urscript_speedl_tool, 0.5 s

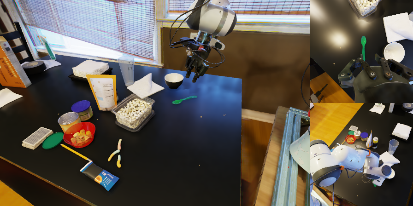R 164 390 736, -30 95 -11, -43 -3 90, 51. Camera 515, -3 59 81, 100 5 0

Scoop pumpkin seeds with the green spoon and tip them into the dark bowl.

speedl(in_tool([0.001, 0.001, -0.002, 0.00, 0.00, -0.01]), a=5)
rq_move(108)
